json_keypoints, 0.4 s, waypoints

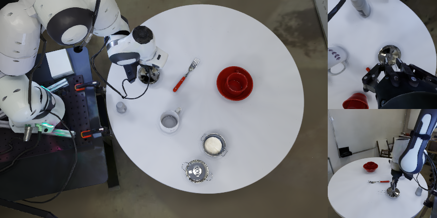R 430 134 75, 0 0 -100, -19 98 0, 34. Camera 399 -397 1415, 5 25 -97, 98 -19 0
{"arm": {"points": [429.2, 133.4, 195.3, 435.0, 107.1, 75.2, 424.7, 160.6, 75.4]}}

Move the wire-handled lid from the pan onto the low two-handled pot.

{"arm": {"points": [433.0, 131.8, 170.8, 436.5, 104.6, 50.8, 428.6, 158.4, 50.7]}}
